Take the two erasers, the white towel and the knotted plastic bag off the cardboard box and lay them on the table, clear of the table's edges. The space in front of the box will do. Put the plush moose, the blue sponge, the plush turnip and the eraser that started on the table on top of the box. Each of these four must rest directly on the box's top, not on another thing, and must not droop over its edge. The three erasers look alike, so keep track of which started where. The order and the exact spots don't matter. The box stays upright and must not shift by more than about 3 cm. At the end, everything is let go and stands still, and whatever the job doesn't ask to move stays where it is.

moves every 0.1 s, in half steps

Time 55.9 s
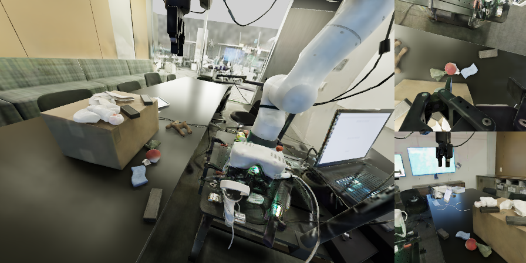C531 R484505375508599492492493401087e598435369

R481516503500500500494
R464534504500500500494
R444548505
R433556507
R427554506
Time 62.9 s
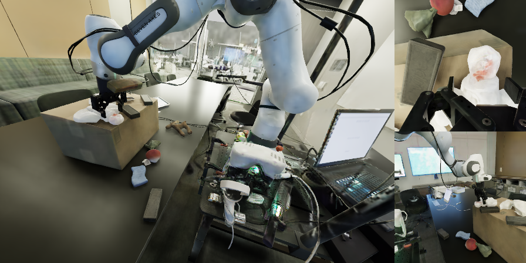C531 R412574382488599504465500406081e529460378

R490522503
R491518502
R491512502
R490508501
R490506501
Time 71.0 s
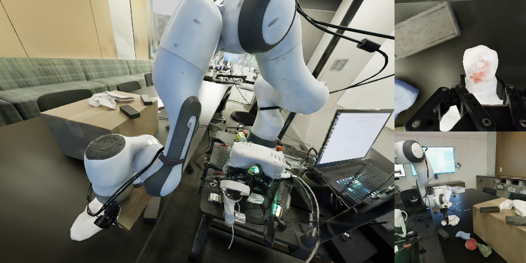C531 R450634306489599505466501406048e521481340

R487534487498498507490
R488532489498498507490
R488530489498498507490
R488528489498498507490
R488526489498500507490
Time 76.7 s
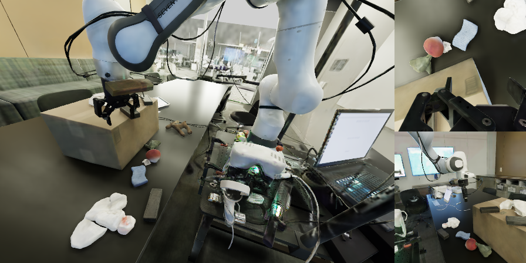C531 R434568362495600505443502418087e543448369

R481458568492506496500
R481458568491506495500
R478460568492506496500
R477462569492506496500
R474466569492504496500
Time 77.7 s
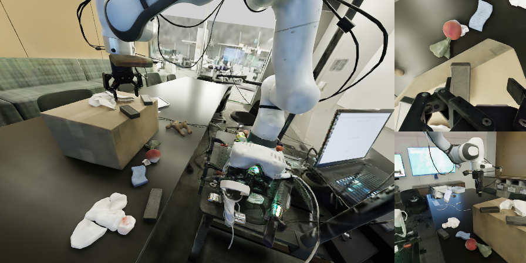C531 R428555389499600504436502423087e542449376

R460510567493496501500
R458520566493496501500
R460538559493494501500
R463552552493494501500
R467568538493494501500
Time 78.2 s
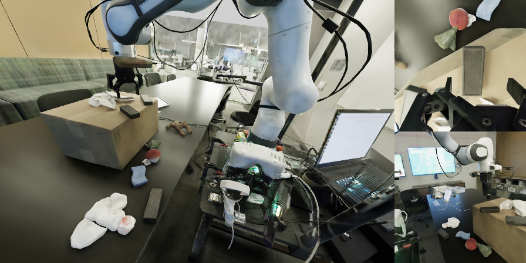C531 R424558403500600504436503423087e536453380

R468578527493496501500
R469578516493496504500
R469572510494496505500
R472562507495496507500
R475540505495496507500
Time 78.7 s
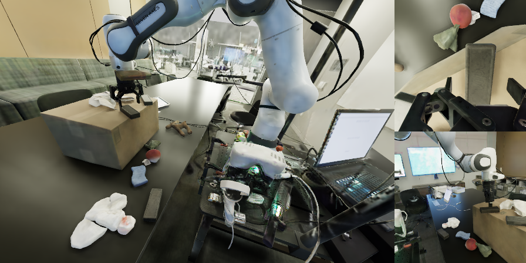C531 R422571405502600503436504423087e530459381

R477532504495496507500
R478526505495496507500
R480526504494496508500
R480528504494496508500
R483530504495496507500
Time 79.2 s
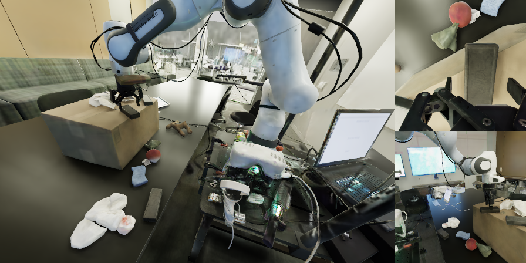C531 R421575405502600503436504423087e528461382

R483530504495496507500
R483530504495496507500
R483524504495496507500
R484516503495496507500
R484512503495496507500
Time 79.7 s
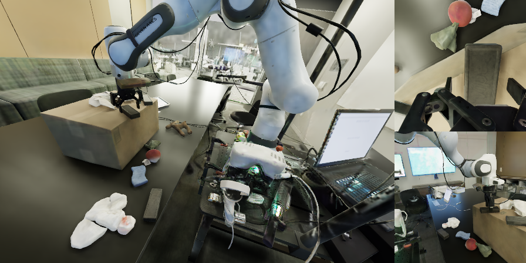C531 R421578405502600503436504423087e527462382

R484508503495496507500
R484508503495496507500
R484508503495496507500
R488508505494498505500
R493506504
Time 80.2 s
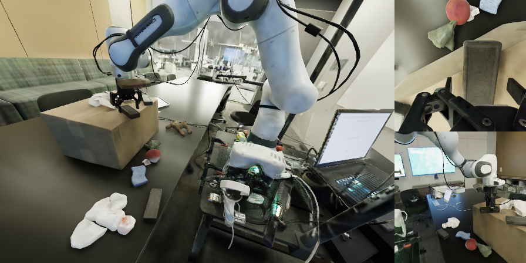C531 R420579406500600502437501422087e527462382

R494504502
R496500498
R498498494
R499498493
R501498494
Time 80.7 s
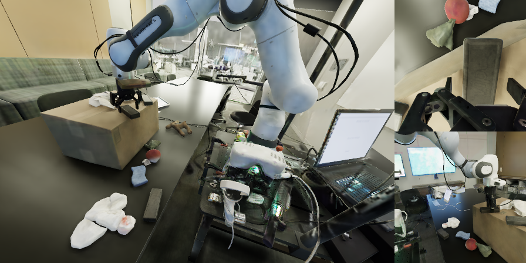C531 R419579406499600501437500422087e527463383

hold
hold
hold
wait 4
R502500499500500500460
R503500500500500500460
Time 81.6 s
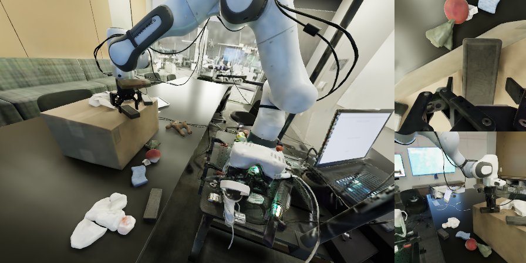C531 R419579406499600500437499422079e527463383

R503500500500500500460
R503500500500500500460
R503500500500500500460
R503500500500500500460
R502500499500500500460
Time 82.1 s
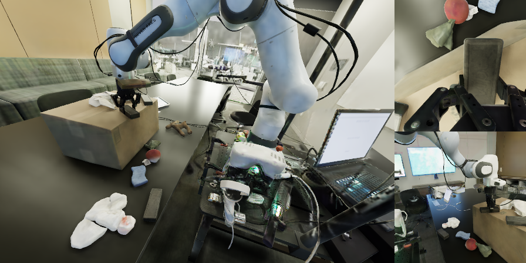C531 R419579406499600500437499422052e527462383

R502500499500500500460
R502500499500500500460
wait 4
R525470511500502500490
R546440521500504500490
R567426527
R584418532
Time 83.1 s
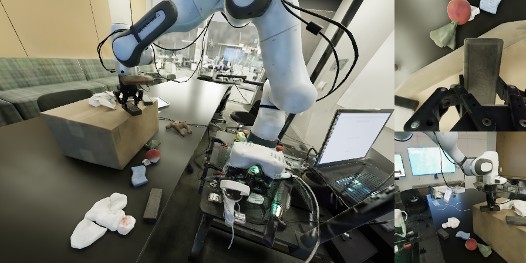C531 R422574409498600500436499423052e531459383

R595430530
R600444529
R600462529
R598474530
R593488534
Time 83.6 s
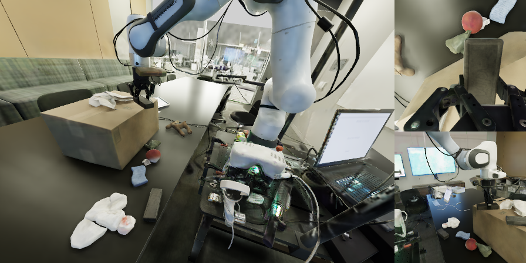C531 R437566414499600500435499424052e542449383

R588498536
R580510540
R576518541
R569526542
R564532543
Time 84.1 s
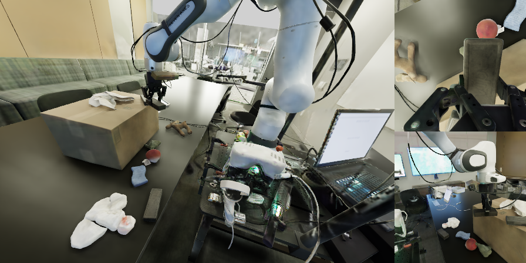C531 R451569421500600500435500424052e549445384

R556538542
R551544543
R543548542
R537552542
R530558543
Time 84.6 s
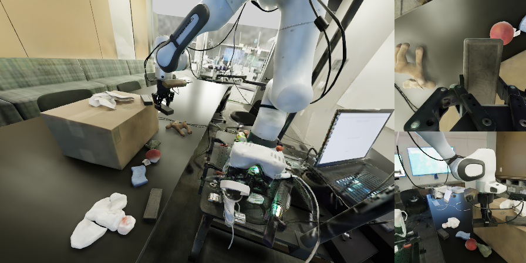C531 R461578427500600500435500424052e550445386

R525566542
R519572542
R513576541
R508578540
R505578540
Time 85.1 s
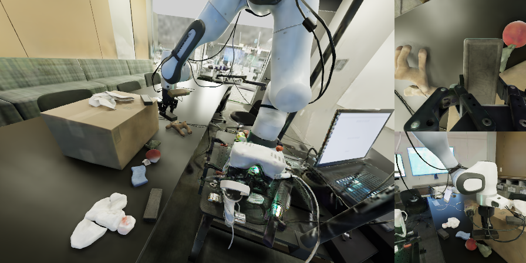C531 R466591433499600500435499424052e545449390

R501580538
R498580538
R491582536
R486582533
R479584531
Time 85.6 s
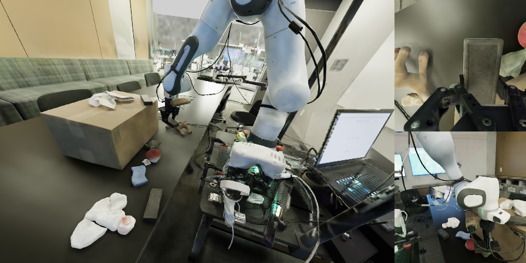C531 R469605437500600500435500424052e538455394

R476586530
R473588527
R473590527
R474590525
R472590523
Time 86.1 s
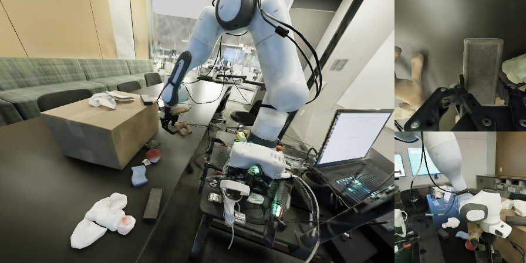C531 R468619439500600500435500424052e530465399

R471590521
R473590520
R474568519
R476564518
R477558516
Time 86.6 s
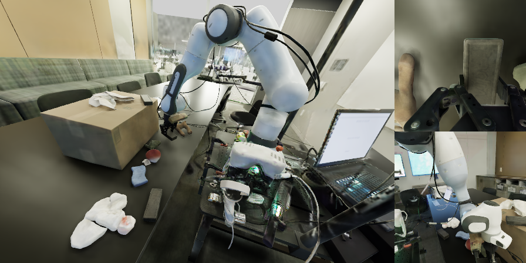C531 R467632440500600500435500424052e524475403

R477554516
R479542515
R482538515
R483534514
R483532514
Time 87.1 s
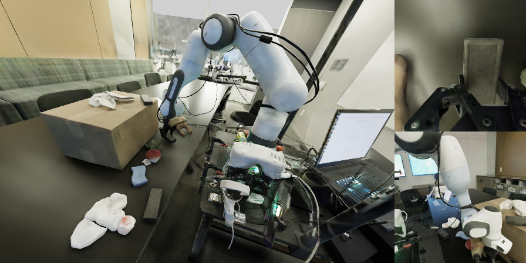C531 R466638440500600500435500424052e522480404

R485532513
R485532513
R485530513
R485530513
R485524513
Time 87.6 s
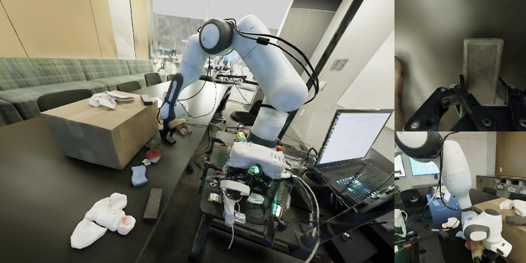C531 R466642440500600500435500424052e520483405

R486520512
R486514512
R487510513
R487508513
R487508513
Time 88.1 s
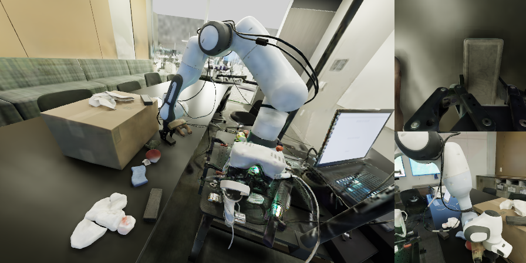C531 R465643441500600500435500424052e520484405

R489508509
R492508506
R497506503
hold
hold
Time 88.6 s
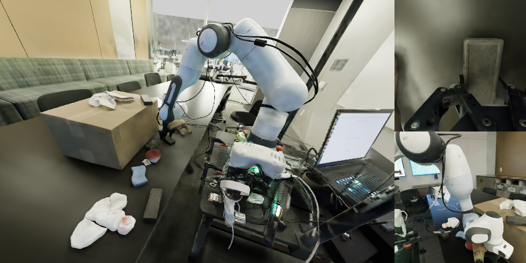C531 R464645442499600500436499423052e520486406

hold
hold
R502498499502500499522
R502498499502500499522
R502498499502500499522
R502498499502500499516
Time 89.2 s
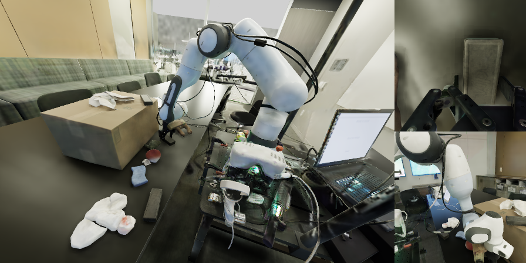C531 R464645442499600500436499423070e519486406

R502498499502500499507
hold
hold
R503498503
R503498503
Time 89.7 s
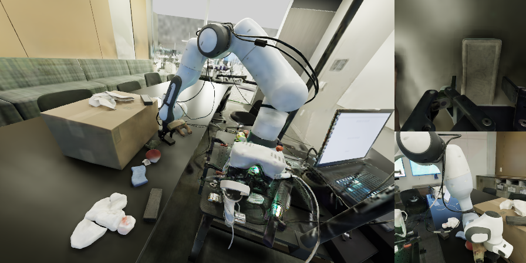C531 R464645441499600501436500423074e519486405

R503498503
hold
hold
R506450501
R508402501
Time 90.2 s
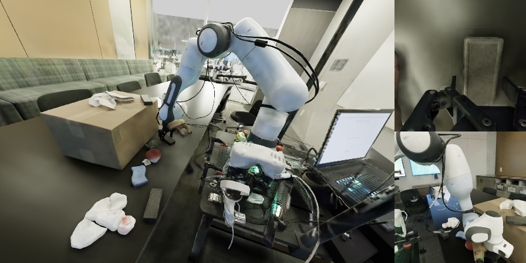C531 R463643443499600502436500423074e520484405

R514358501498500501514
R522328495497500500514
R528362490496500498510
R525362477497498497500
R517364467500496500500
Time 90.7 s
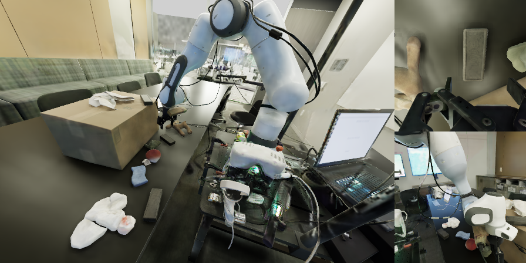C531 R462619444496600502435499424087e529467400

R500358456504496502500
R485348447507496505500
R475348442508496506500
R469352440509496508500
R465362446511496507500
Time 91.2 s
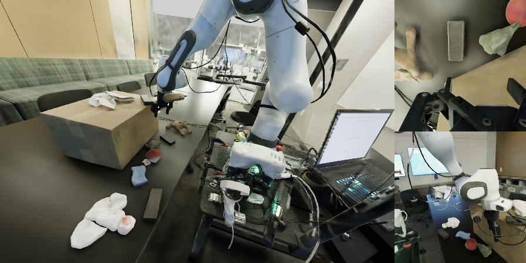C531 R453593436488599507437498423087e539453389

R463372453509496505500
R458384459509496505500
R453394466509496505500
R447404474509498505500
R441412479510498502500
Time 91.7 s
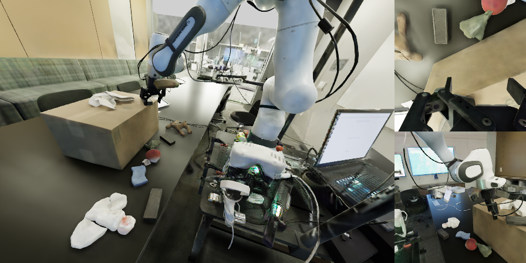C531 R442572427481597512438497422087e547446383

R436424486510498502500
R430434491510498502500
R428446495510498502500
R425456497510498502500
R422470500511498501500
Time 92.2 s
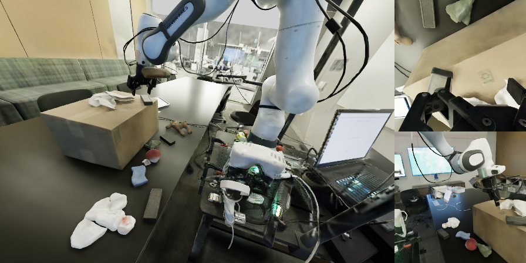C531 R429559422475596515439496421087e546446380

R419482500511498501500
R415494498511498501500
R413500499510498499500
R412506498510498499500
R411508499510500499500
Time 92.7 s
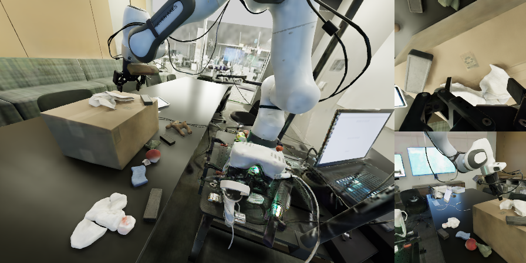C531 R415556418471594518440496420087e540450379

R411510496510500499500
R411512496509500498500
R434512502507500496500
R439512501506500495500
R444512502506500495500
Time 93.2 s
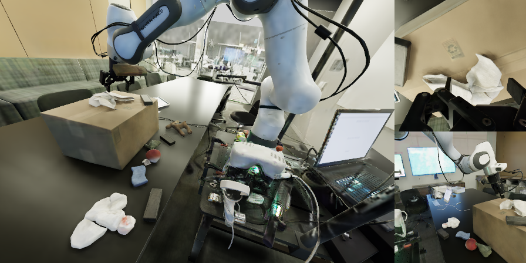C531 R403557415469593519440497420087e532457378

R446510501506500495500
R459510503505500496500
R463510502
R467510504
R470510504
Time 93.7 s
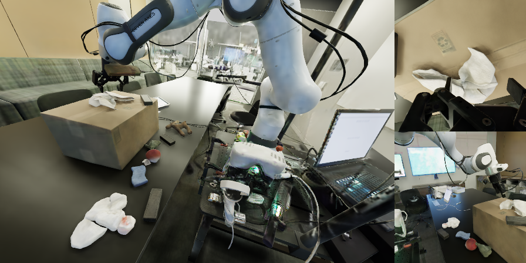C531 R396558414469593520440498420087e527462377

R473510502
R474510500
R474510500
R476510502
R480510504
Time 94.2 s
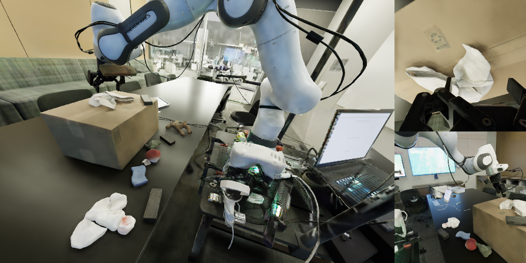C531 R392558412469593521440498420087e524464377

R485508504
R491508508
R495506507
R496506508
R498506507
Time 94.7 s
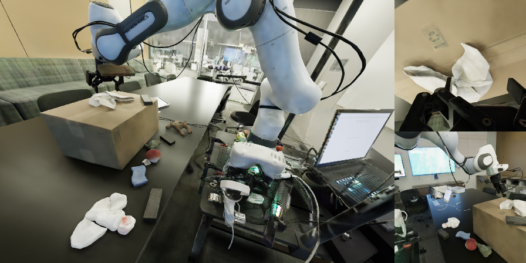C531 R391559412470593521440499420087e523466377

R496506508
R496504508
R498504507
R499502506
hold
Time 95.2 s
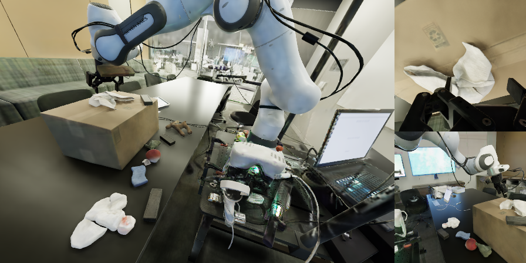C531 R390560413471593521440500420087e522467378

hold
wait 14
R493526504
R484552508500498500500
R475572513
R470572514500496500500
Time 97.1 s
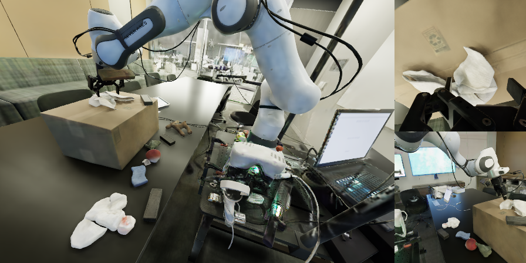C531 R391565414473594521440501420087e521469378

R462566516
R457556515499496506500
R457546515499496506500
R461538512498496507500
R462532511498496507500
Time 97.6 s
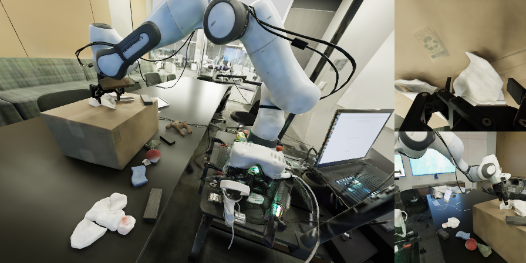C531 R389574416474594522440502420087e517476379

R465526508498496507500
R467524507498496507500
R468524506498496507500
R468526506498496507500
R471526506498496507500
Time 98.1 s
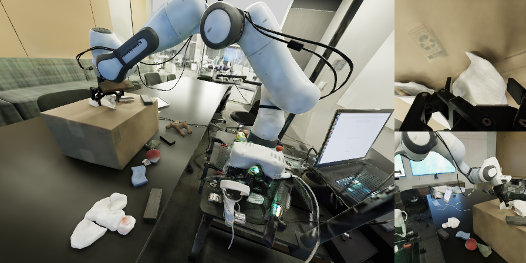C531 R387577417474594522440502420087e515479380

R473520505498496507500
R474514503498496507500
R476510502498496507500
R476508502498496507500
R480508501498496504500
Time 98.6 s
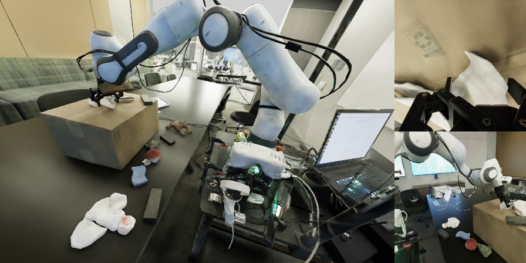C531 R385579417472593522440501420087e514481380

R486508502
R492504499
R496500498
hold
R500498497
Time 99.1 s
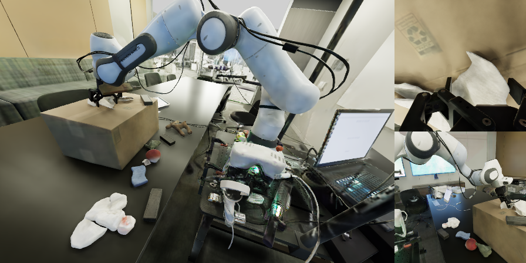C531 R383580417471593521442500419087e514482381

hold
R504500499
R504500499
R504500499
R504500499
R504500499
R504500499
R504500499
R504500499
R504500499
R504500499
R504500499
R504500499
R504500499
R504500499
hold
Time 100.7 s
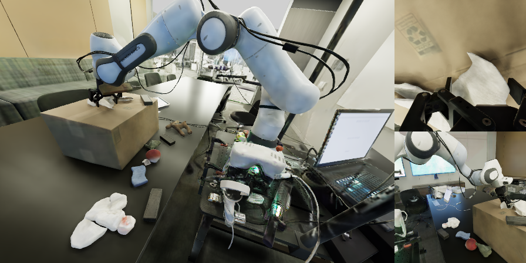C531 R383580417471593521442500419087e514482381

hold
hold
hold
hold
hold
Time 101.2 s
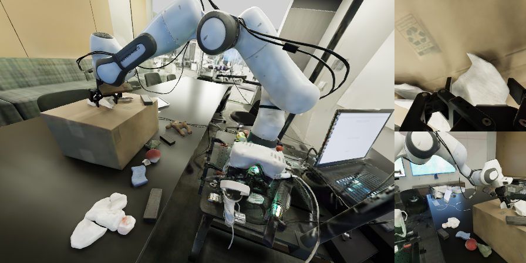C531 R383580417471593521442500419087e514482381

hold
hold
R503498500500500500460
R501498502500500500460
R501500502500500500460
R500500500500500500460
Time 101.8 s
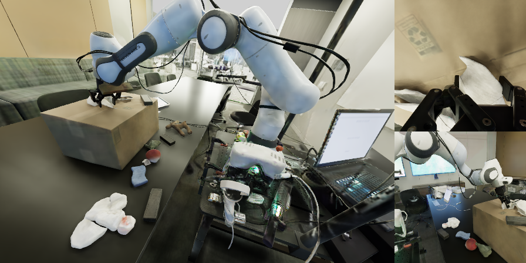C531 R384579417471593521442500419065e514482381

R501502502500500500460
R501506502500500500460
R501504502500500500460
R501504502500500500460
R501504502
